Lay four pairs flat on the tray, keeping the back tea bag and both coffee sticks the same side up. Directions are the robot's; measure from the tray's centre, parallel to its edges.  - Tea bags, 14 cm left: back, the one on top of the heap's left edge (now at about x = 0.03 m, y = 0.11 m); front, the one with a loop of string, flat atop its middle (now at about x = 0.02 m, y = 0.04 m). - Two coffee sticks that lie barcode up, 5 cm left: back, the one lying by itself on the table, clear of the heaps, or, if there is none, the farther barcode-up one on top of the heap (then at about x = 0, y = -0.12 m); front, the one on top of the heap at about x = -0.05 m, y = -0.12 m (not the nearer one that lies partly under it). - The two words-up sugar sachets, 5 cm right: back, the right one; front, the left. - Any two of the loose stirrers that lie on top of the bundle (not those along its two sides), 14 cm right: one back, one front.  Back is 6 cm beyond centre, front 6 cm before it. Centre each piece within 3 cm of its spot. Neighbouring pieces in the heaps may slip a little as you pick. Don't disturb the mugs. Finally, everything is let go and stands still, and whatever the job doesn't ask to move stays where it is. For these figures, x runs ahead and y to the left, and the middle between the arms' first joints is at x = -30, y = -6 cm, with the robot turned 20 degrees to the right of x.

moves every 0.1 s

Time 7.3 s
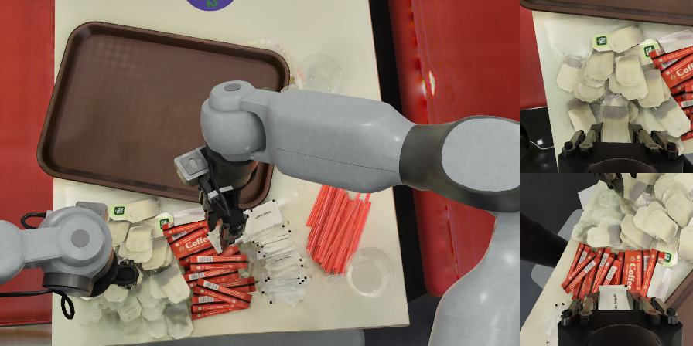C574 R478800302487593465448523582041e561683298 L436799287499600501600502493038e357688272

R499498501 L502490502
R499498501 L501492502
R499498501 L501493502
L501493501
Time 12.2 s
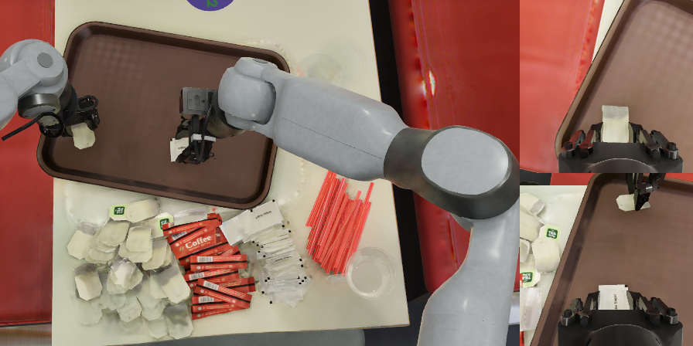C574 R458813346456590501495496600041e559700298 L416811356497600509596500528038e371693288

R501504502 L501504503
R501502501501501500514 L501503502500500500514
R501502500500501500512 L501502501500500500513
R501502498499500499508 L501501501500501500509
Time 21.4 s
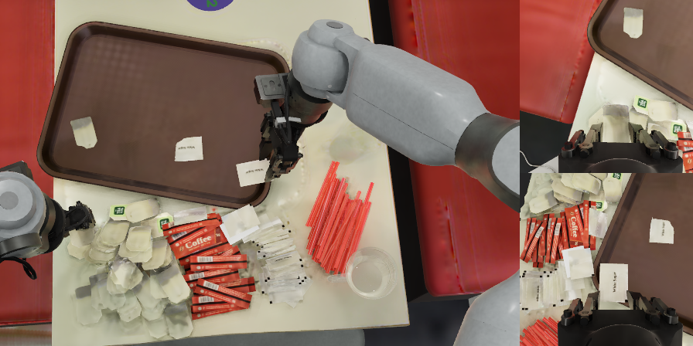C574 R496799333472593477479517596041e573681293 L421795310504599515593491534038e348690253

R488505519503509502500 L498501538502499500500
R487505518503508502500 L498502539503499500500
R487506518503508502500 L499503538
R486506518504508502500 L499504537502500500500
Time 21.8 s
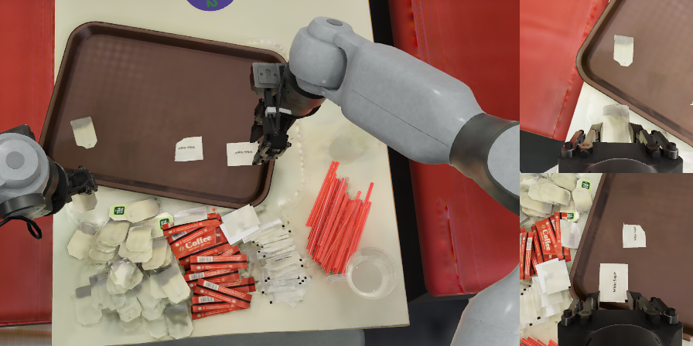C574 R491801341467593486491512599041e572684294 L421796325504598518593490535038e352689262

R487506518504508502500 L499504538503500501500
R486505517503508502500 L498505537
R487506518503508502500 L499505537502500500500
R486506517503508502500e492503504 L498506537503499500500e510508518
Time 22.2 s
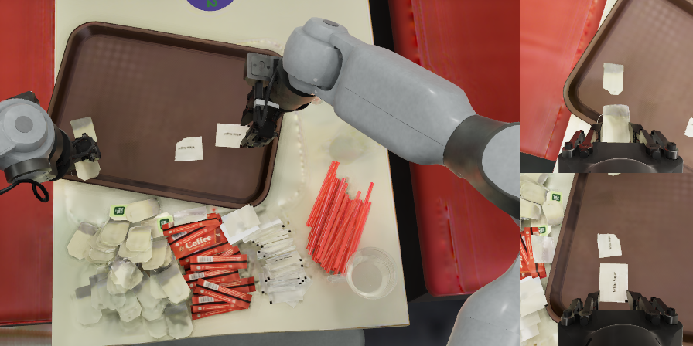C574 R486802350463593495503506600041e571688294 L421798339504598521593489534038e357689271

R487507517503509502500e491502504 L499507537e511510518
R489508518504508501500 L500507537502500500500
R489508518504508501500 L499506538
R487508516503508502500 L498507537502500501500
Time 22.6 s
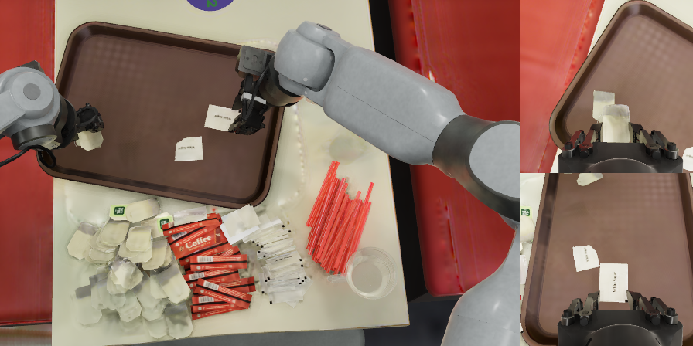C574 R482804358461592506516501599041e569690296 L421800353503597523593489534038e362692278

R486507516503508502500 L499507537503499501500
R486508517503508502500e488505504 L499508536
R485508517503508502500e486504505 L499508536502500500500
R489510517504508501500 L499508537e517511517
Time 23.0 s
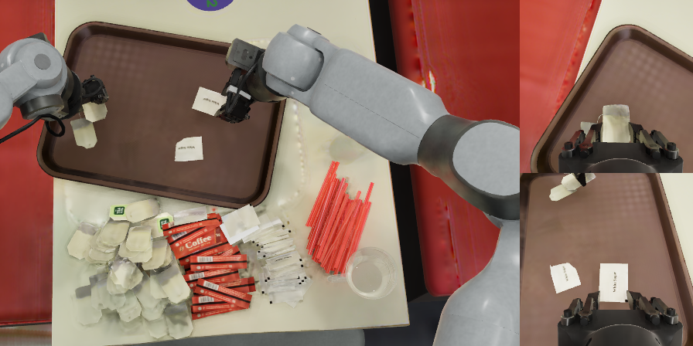C574 R477806366459590516529496596041e565693297 L422804367503597525593488534038e369694286

R489510516503508501500 L498509535502500501500
R492507507501504501500 L499506523
R492506507501503501500 L499506519502499500500
R492507510502505501500e489501503 L500507521
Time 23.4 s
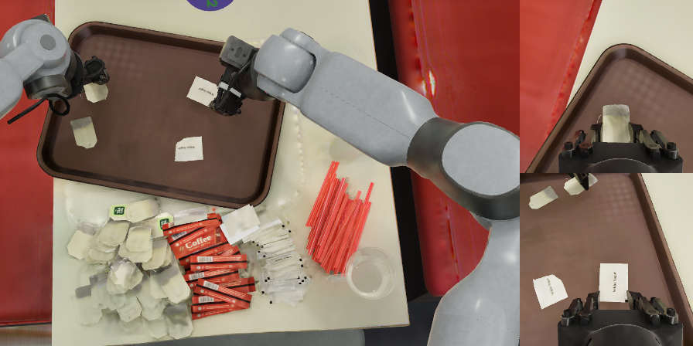C574 R474809371459589521537494593041e563696298 L421806377503596528593488534038e374697291

R492508508502505501500e488500503 L501507519
R496506505 L500504515
R497505505501501500500 L500505512
R497506504 L501506510
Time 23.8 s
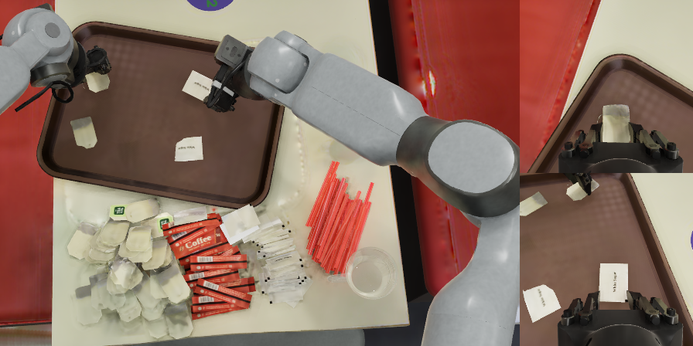C574 R472810374460588525540493591041e560696298 L421808382503596528593488534038e378699294

R497508502 L501505508501501500500
R497506502500501500500 L501504507
R498505501e493497502 L501504506e507497506
R498505501e493496502 L502504506e507497506
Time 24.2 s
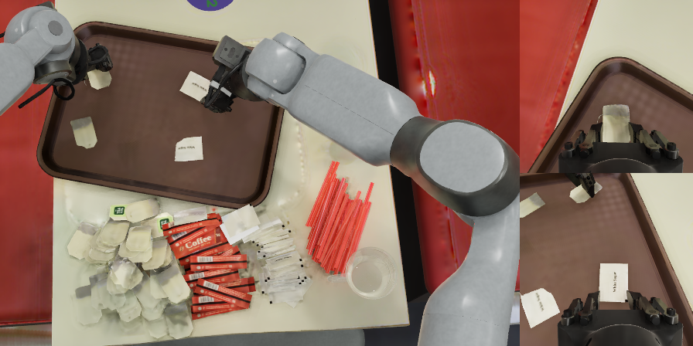C574 R471812375459588525541494591041e558697299 L421810385503596528593487533038e380699295

R500504503 L500503506
R499503503 L501503506
R499503501501500500500 L501503504
R499504500501500500515 L502502502501500500515
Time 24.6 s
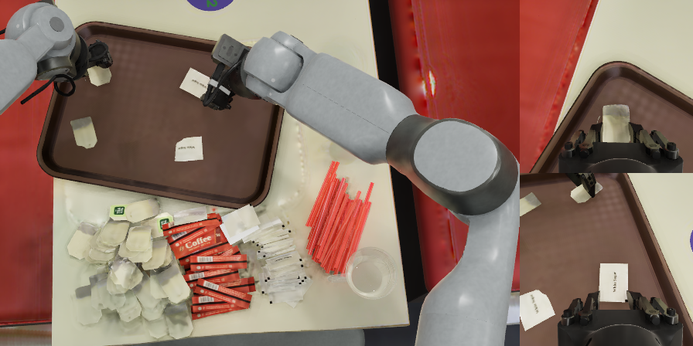C574 R471812376460588526541492591041e557697299 L421811386503596528593487533038e382699296

R500504498500500500515 L502501501501500500515
R501503499500500499511 L502501500500500500511
R501502499
R500502499
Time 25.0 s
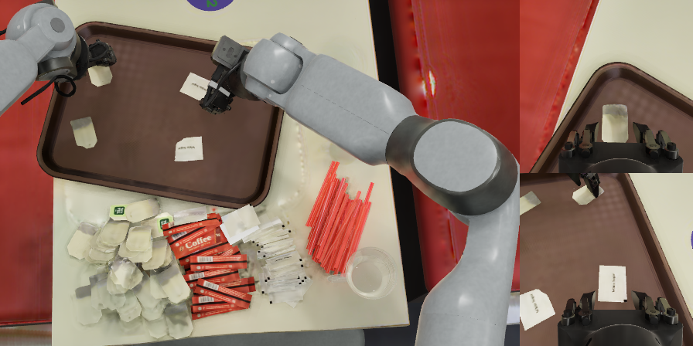C574 R471813376460588526541492591055e557697299 L421811387503596529593487534052e381699296

R500502499
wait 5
R502493498500498499500 L504493495500504500500
R504485496500495499500 L507486490501507500500
R509479493501491498500 L511483483502511500500
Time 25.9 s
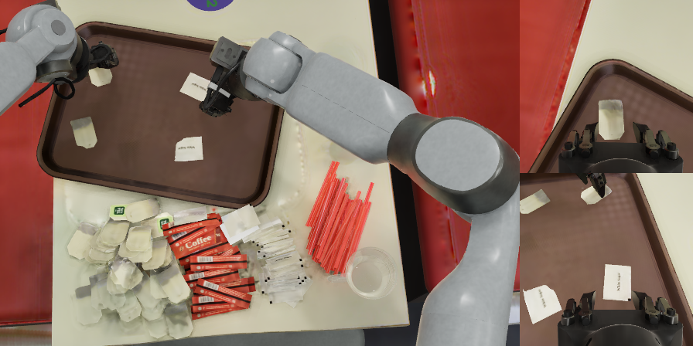C574 R471810373460589523536492593055e558694299 L423808384504595530595487527052e379697295

R516479490502489496500 L515485475502515501500
R519482486502488495494 L519488471502517501494
R519484485501488496494 L521489471502517500494e489481491
R521486484501488496488 L520491470501516500488e491480492
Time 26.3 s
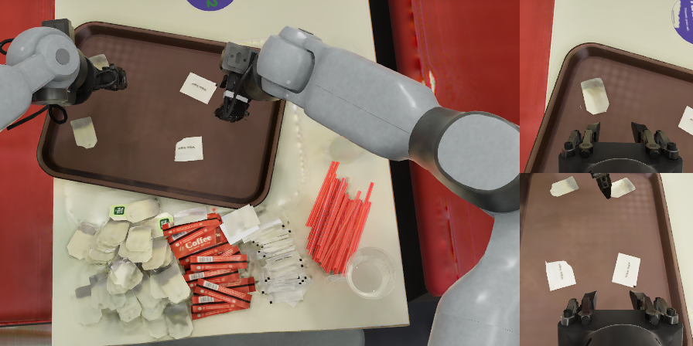C574 R478804366462591517518489598049e562684298 L430803374511594531599488504046e373691291

R522488484501488496488 L518491470502516501488
R521489482501488496488 L518493470502516501490
R521490482501488495488 L520494469501516500495
R521491482501488495488 L520494470501516500500e496483495
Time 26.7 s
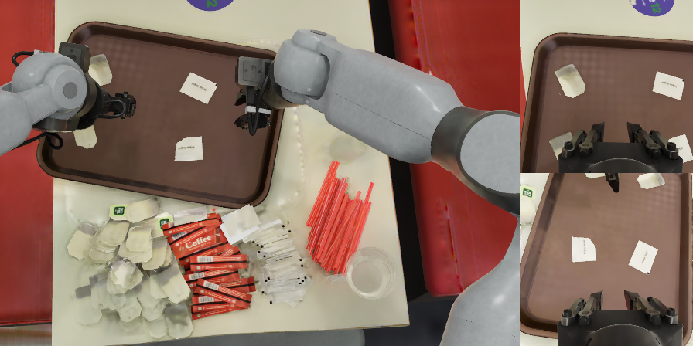C574 R485802359465593512502488599035e566678295 L437800364516594531598489484035e370688287

R521492482502488496488 L519494470502516501500e498480496
R522493481501488496488 L518495470502517501500
R522494480500488496488 L521495468501517500500
R521494482501488496489e515490492 L518496469502515501500e500484498
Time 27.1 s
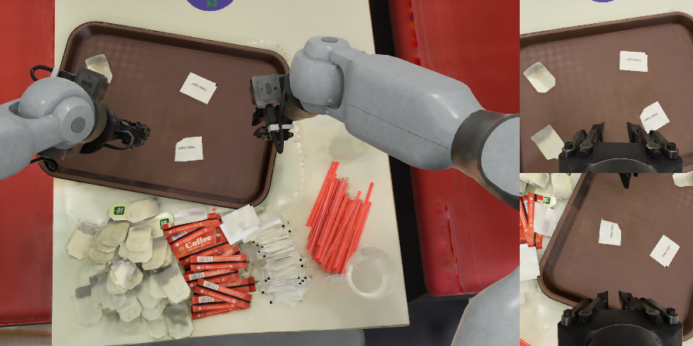C574 R494800350470595507480487597016e570670292 L445798351523593529590491458035e369682286

R522495481501488496493e515491491 L520496469502516501500e504480500
R519495480501488497500 L519497468501517501500
R520495481501488496500 L519497469501516500500
R521496480501488495500 L519497469502516500500e507483503
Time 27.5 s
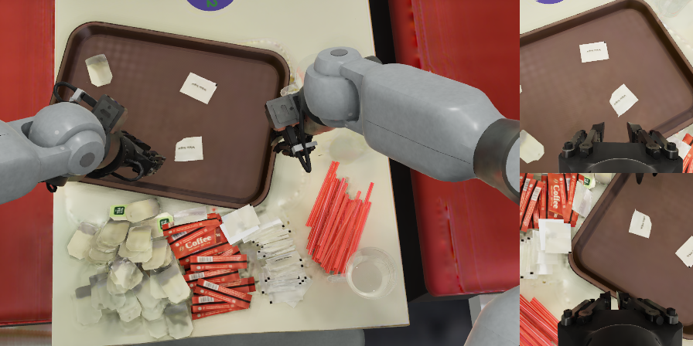C574 R502799341475597503462487592012e574666289 L453796340528592526578494438035e370676286

R521497481501488496500 L519498469502516501500e511479505
R521498480501488496500 L518498469502516502500
R522498480501488495500 L519499469501516501500
R521498479500487496500 L520499468501516500500
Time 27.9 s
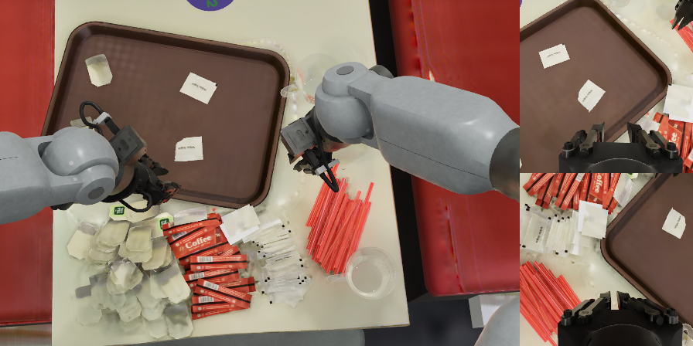C574 R510799332481598500445489583012e577661286 L460796328533592522562497422035e374671288

R520499480500488496500e512494491 L520499469502516501500e517483509
R521501480501489496500e513496491 L520500468501516501500e521481512
R519501479501488497500 L519501469501517501500
R520502479501488496500 L518502470502516501500
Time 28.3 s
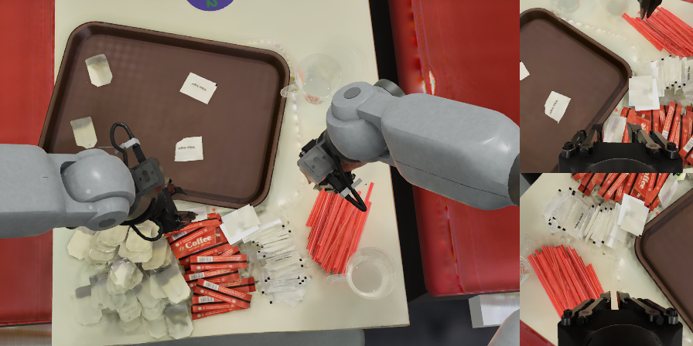C574 R519800324487599498430492571012e580659283 L468796317536592517542501409035e381666292

R520503480501488496500 L519503469502516501500
R519504480500488496500 L519505468501517501500e522493513
R519506481500488496500 L519505470501516501500e524493514
R511503488501493497500 L510503481500509501500
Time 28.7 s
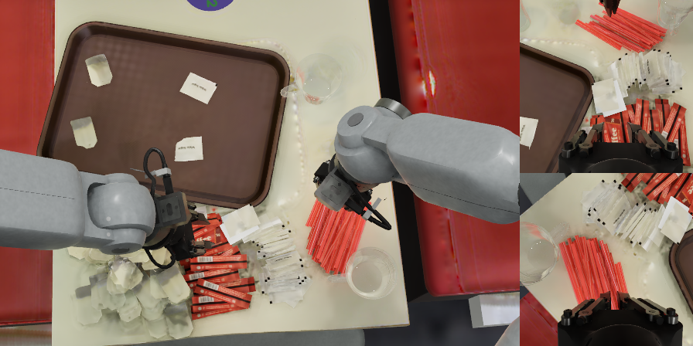C574 R526802316493600497419496559012e581657281 L476797306538592512522503403035e389664296

R509504490500495498500 L509505484500508500500
R509506491501493498500e505503498 L511506484501509500500
R510507490500493498500e505504498 L510506482500509500500
R506506490499495499500 L508504488501507500500e514498507
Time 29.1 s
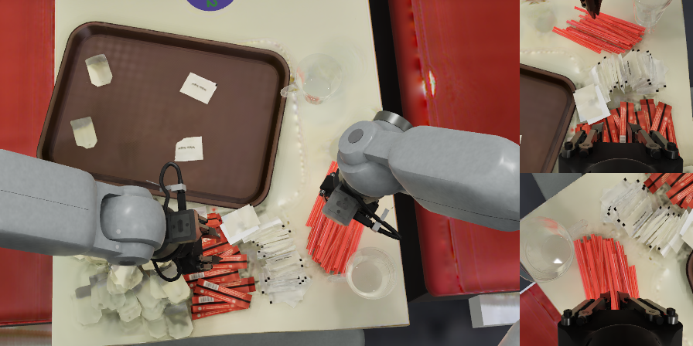C574 R530804313497600498414498551012e582657281 L480799301539592509511505401035e393665299

R505506494 L506506491500504500500e513500507
R503507495500499499500 L503507493
R503507496 L502507495500501501500
R501506496500498500500 L502506497501502500500
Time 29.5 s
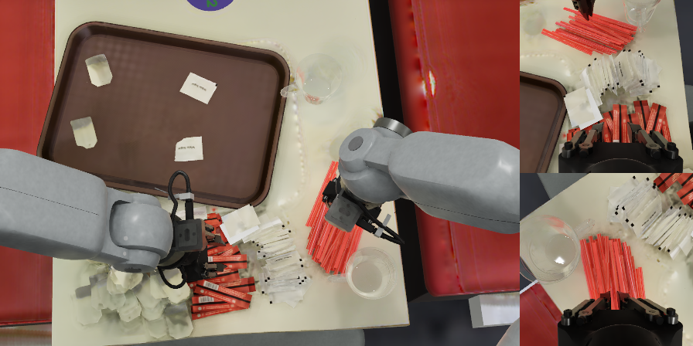C574 R531807312498600498413499549012e582658281 L481802298539592507507505400035e397666301

R501505497 L503505497
R501504496 L502504498
R501504497 L502504498
R501504497 L502504498500501500500
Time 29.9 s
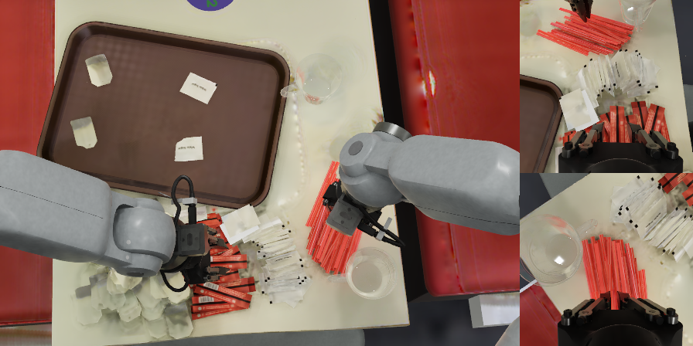C574 R531808311498600498412499548012e582659281 L482803297539592507506505400035e398667302

R502503498500499499500 L502503498
R501501498
hold
hold
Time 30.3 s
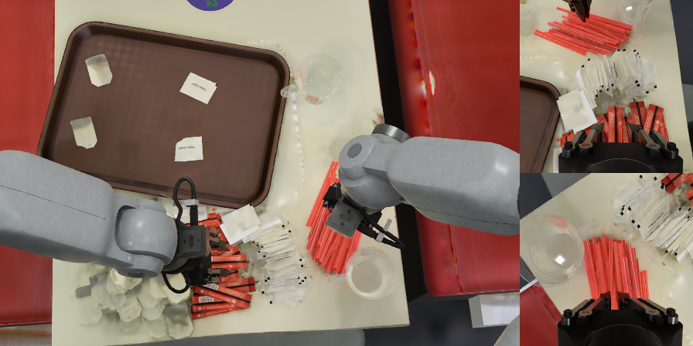C574 R532809311498600498412500548012e582659282 L483804297539592507506505400035e399668303

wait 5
R500503499500499501500 L501504500
R499505498 L501507501499500500500
R500505497 L500505500
R500504498 L500504500
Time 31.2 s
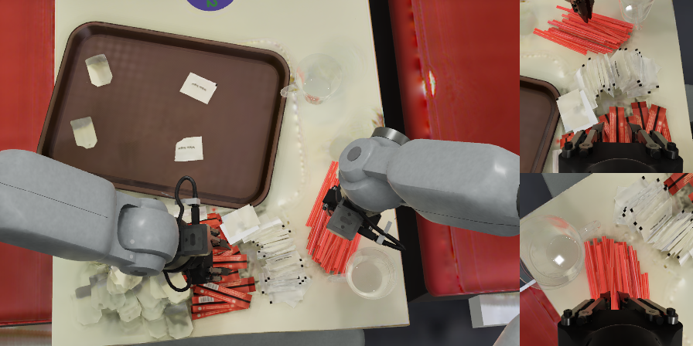C574 R532810310498600498412499547012e582660282 L483806297540592507506505400035e399669303

R500505500 L501505499
R500506500 L501506500
R501505500 L500504500
R501504500 L500504500
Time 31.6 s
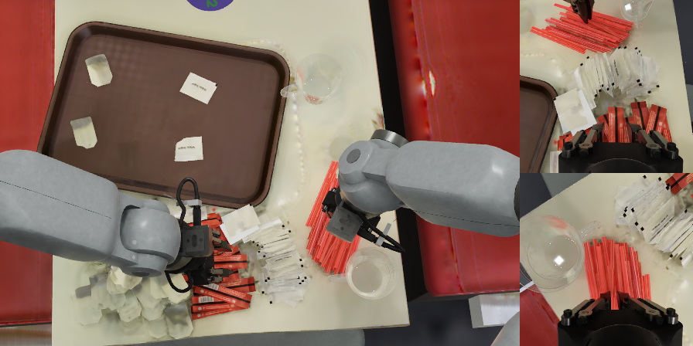C574 R532812310498600497412499547012e582661283 L484808297540592506506504400035e400671304

R500505501 L500504500
R500504501 L500503500
hold
hold
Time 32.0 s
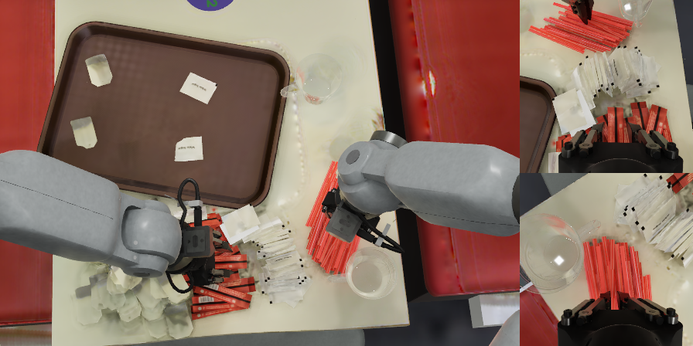C574 R532813310498600497412499547012e582662283 L484808297540592506506504400035e401671304

hold
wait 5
R500500500500499500488 L500500500500500500482
R500500500500499500488 L500500500500500500482
R500500499500500500495 L500500499500500500488
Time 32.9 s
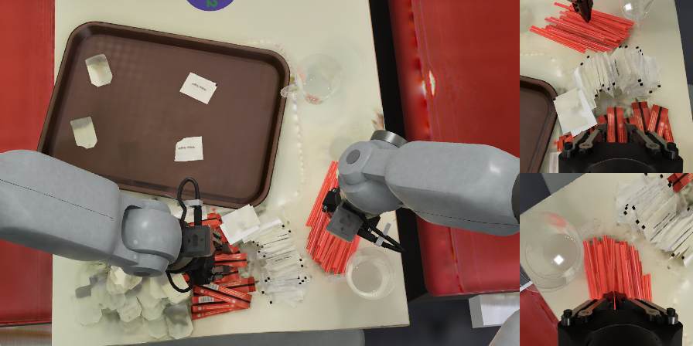C574 R532813310498600498411499546005e581662283 L484808297540592507506505400025e401671304

L500500499500500500492
L500500498499500500492
L500500498499500500492
R500495500 L500496499
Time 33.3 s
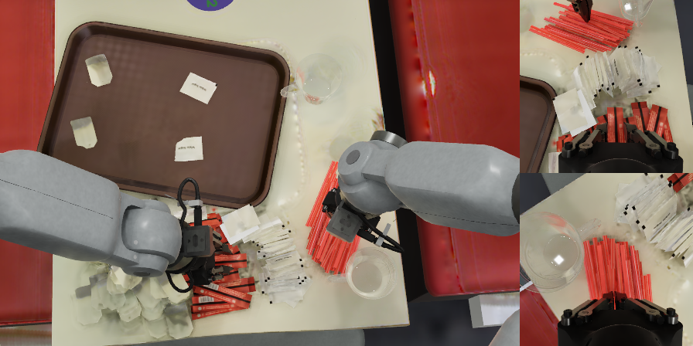C574 R532813310498600498411499546005e581662283 L484808297540592506506504400025e401671304

R500490500 L500491500
R500475501 L500477500
R500462502 L501465500
R498472505 L502475500
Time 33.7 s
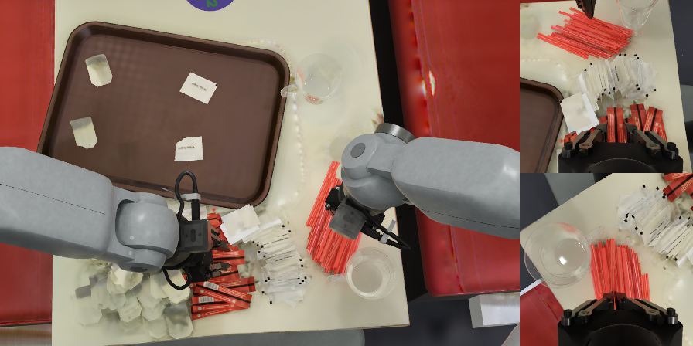C574 R532804309498600497411500546005e583656279 L483800297539592506506504400024e398665301

R498488505 L502491499
R499498501
R499498501
R499498501
R499499501
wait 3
R494497506501500501504 L497495508500501500504
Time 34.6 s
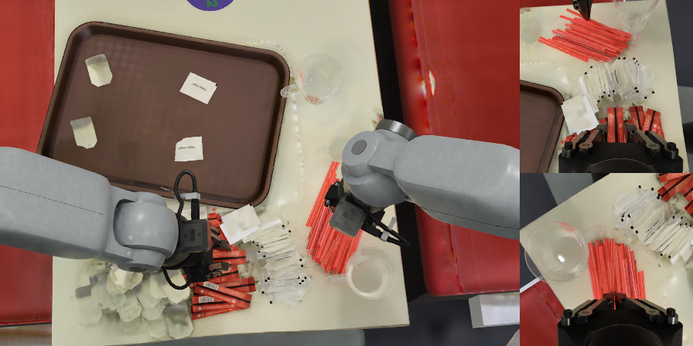C574 R531802310498600498411499546005e583655278 L483798297540592505505503400024e397663300

R489494511502501502500 L494491515
R483494518503502502500 L490493529501501499500
R480495521504502503500 L487497533
R478497521504502503500 L485500537501501499500
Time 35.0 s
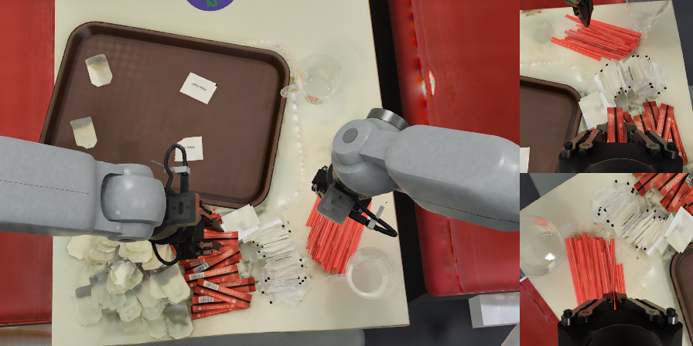C574 R525800317494600503413493549005e582655280 L480796306541591503503502400024e394660298

R479499520504503503500 L485501537
R478499520504503503500 L484502538501501499500
R478500519504502503500 L485503537e492506498
R478501520504502503500e496512508 L485504537501501499500e492509499
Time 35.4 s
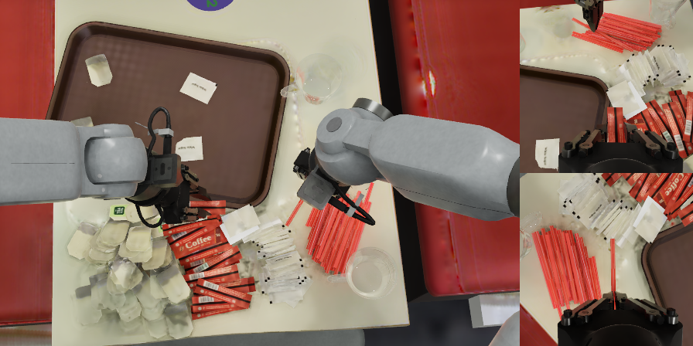C574 R516799326490599509416487552005e579657283 L475796319543590502500502400024e392661297

R478502520504503503500e496513509 L486504535
R478502520504503503500 L486504536500501499500
R479502520503503503500 L485505535500501499500
R479503521503503503500 L484506537501501499500
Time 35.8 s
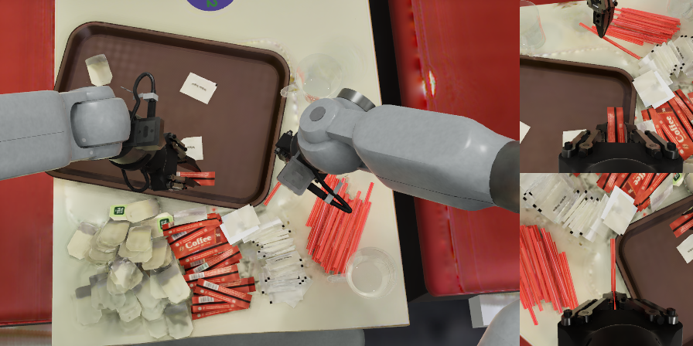C574 R508799335486598515419480555005e576661286 L470798332545589500498501400024e391664298

R479504522504503503500 L485506535501502499500
R479504520504503503500 L484507535
R479505520504503503500 L485507535500501499500
R480505521503503503500 L485508535e502519507
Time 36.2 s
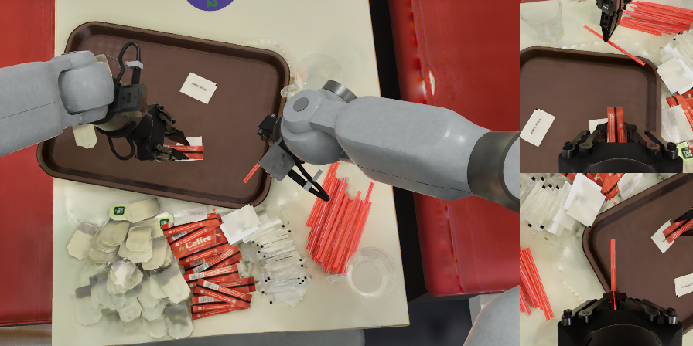C574 R502800343484596522423474558005e573665289 L466799343547588498495501400024e393668300

R480506521503503503500e493518509 L485508536501501500500e503520507
R481506523504504503500e494520509 L487506535501502499500
R481508521503504503500 L485507536501502499500
R482509522503503503500 L486508536500502499500
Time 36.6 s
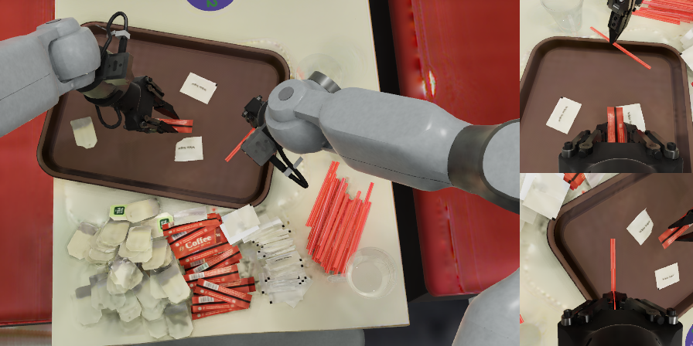C574 R494802354481594528428467561005e569672293 L460803358549587496492500400024e395677303

R483509523503504503500 L485509535
R486511523503504503500 L486508536501501499500
R487512522502504502500 L487508534
R493509513e497519504 L491506523
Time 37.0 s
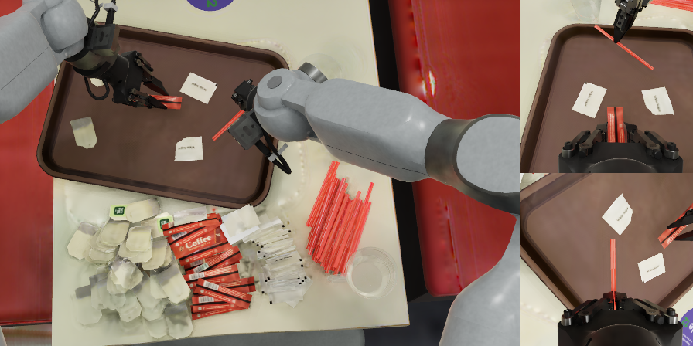C574 R490805363480592533432463563005e565677296 L455806369550587495490500400024e400685306

R494509511501502501500e501520503 L493505519501501499500
R497510513502503502500 L494506519
R500511513502503502500 L493507520
R499508509 L495504515
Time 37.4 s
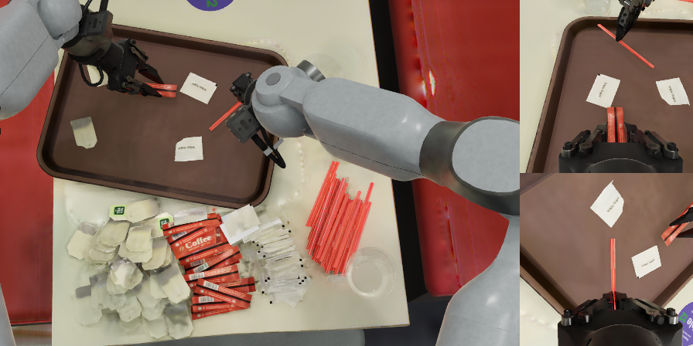C574 R489808369479591536435460565005e565684297 L452808376550586494489500401024e404693308

R499507506 L497505512
R500507506 L498506510500501500500
R501507505500501500500e502513500 L499506508
R502506503e504513500 L498504508
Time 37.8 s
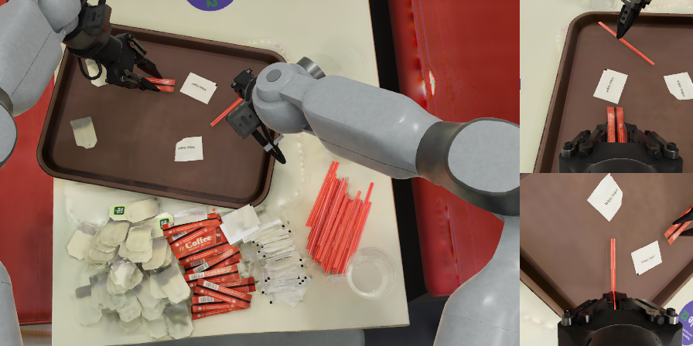C574 R489810371479591536436459565005e565687297 L451810379550586494489500401024e408698308

R501505502 L498503506
R502505503 L500503505
R502504503 L500504505
R501505502 L500504505
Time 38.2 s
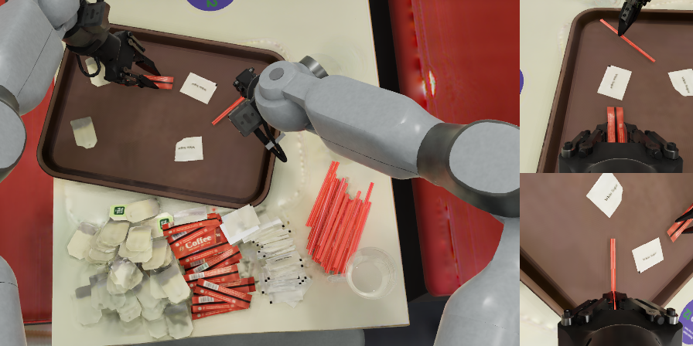C574 R490812372479591536436459566005e565689297 L450811381550586494489500401024e409701309

R501504502 L500503505
R500503501500500500514e503507499 L501501503500500499514
R499502500501500500511e503506499 L501500501500500499511
R499502499500500501507 L501501501501500500508
